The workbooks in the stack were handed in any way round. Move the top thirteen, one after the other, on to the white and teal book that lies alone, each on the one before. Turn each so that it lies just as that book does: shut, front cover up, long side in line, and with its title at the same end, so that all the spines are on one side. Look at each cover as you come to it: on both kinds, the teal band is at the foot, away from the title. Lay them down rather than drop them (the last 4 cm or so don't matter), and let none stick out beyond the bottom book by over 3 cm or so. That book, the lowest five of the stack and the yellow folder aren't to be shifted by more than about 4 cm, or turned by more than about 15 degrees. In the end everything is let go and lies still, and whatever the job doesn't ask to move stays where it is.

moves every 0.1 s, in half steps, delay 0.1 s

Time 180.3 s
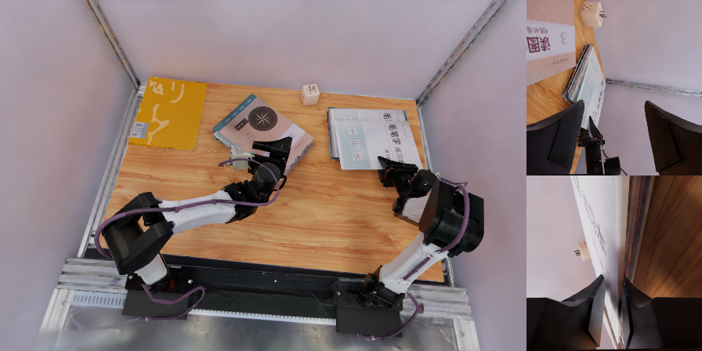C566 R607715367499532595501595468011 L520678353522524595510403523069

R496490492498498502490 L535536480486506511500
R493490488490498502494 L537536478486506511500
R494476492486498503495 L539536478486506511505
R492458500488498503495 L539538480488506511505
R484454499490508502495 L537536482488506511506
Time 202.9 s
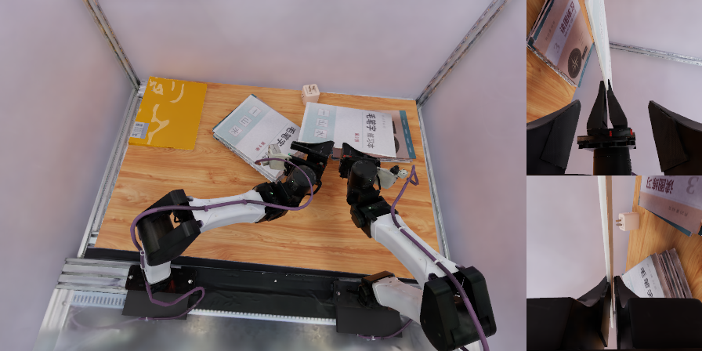C566 R565679357524528593500596472005 L546674347540523589504403524077

R498486504506500502496 L500496498
R498496502 L500494500
L500494500
L500494500
R498504500 L500494500
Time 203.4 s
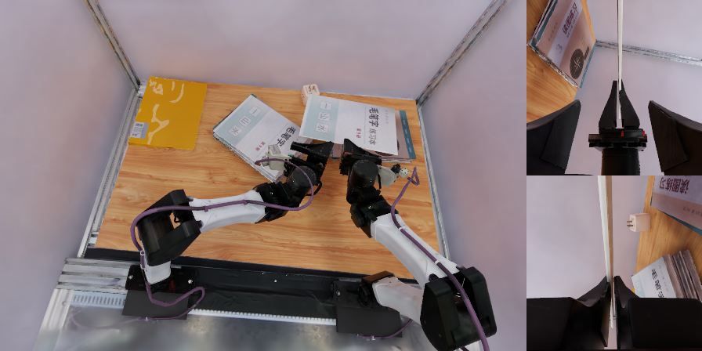C566 R565676358525525594499597475005 L546675346540524589504403524077

R498504500 L500494500
R498504500 L500494500
R498504500 L500494500
R498504500 L500494500
R498504500 L500494500
R500504500 L500494500
R498504500 L500494500
R498504500 L500494500
R498504500 L500494500
R500504500 L500494500
R498504500 L500494500
R500504500 L500494500
L500494500
L500496500
L500496500
L500494500
L500494500
L507500530498500498500
L515506557496500496500
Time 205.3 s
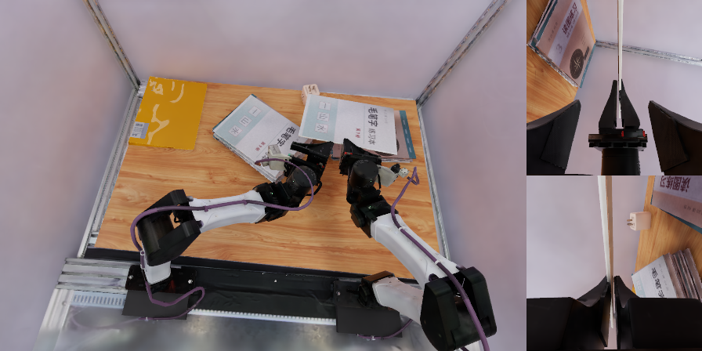C566 R564676358524525594499597475005 L546674346540524589504403524077

L517512561494500496500
L515548577492500504500
L518580581491500512500
L519580561491502512500
L514570547491504512488
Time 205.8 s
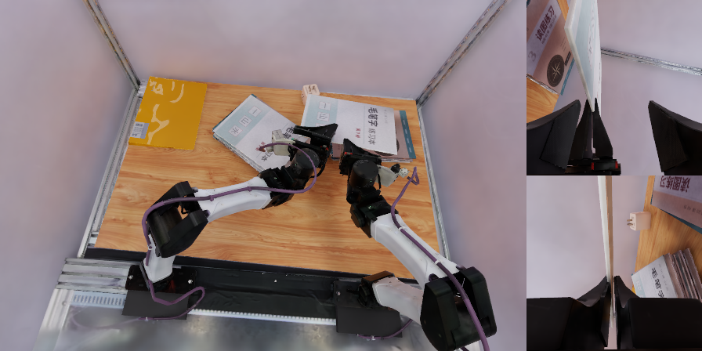C566 R564676358524525594499597475005 L550670360540519590496403523077

L509562532491504512488
L509548522493504512460
L505552518493502512460
L501560512493502514460
R500510498 L501542512496502508466
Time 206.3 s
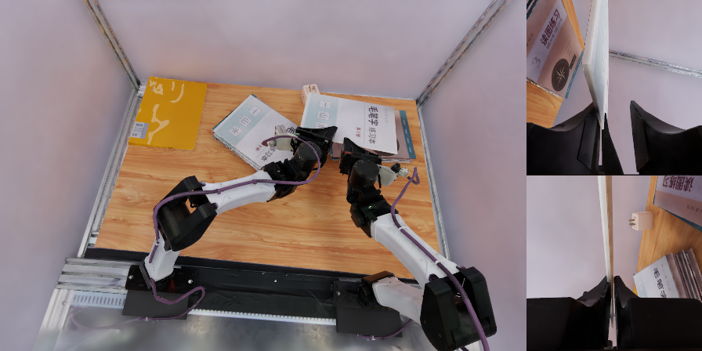C566 R564676358524524594499597476005 L551673362541523588499403526025

R500510498 L499534514498500506476
R500512498 L499524516500498504490
R500514496 L497520516
R498512498 L495518516
R498506498 L493512514
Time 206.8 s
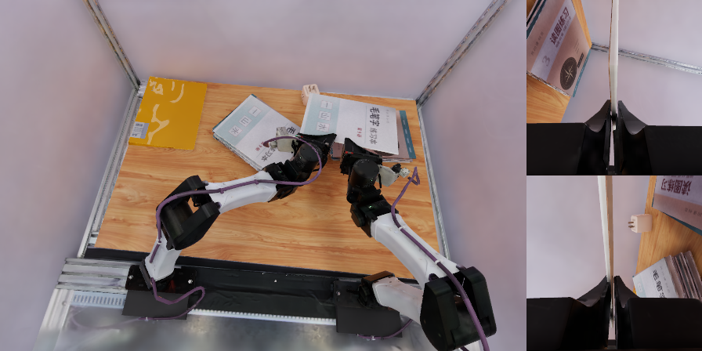C566 R566676358526525593499597475005 L553677362543525587502404527005

R496502494500498500521 L491508514
R494500490500498500521 L489506513
R486492463500498500538 L489506513
R483486435500500500522 L498488498
R489488428498502500515 L511480483
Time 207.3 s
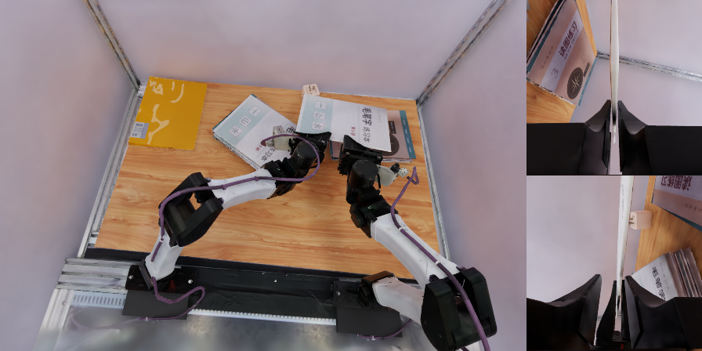C566 R563674356522523595499597476037 L549681366538527588504404528005

R498508420492508498517 L499472482504518492496
R506532418484512495515 L481470485506530490496
R509552434480512491511 L481470485506530490496
R518566451472506491500 L456464494507530488496
R529580473463504490500 L440448505509526486496
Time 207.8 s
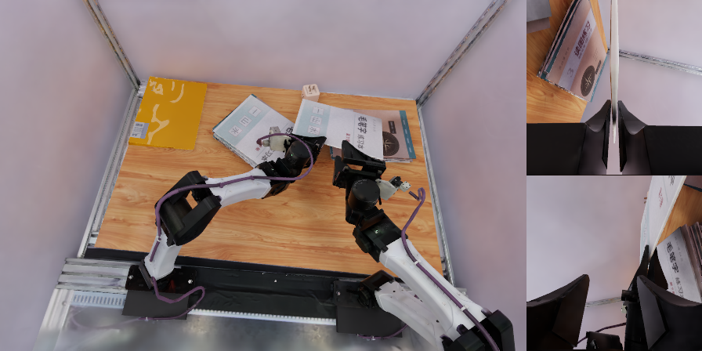C566 R557664342517518597496598483059 L545687366544532584511405530005

R527594479454498490500 L426440505511528483496
R521580483460496492500 L446434498513524483496
R525560485464494496500 L450436498513526483496
R532544489468494499500 L450444492513530483496
R544540492466496502500 L438456491511534485496
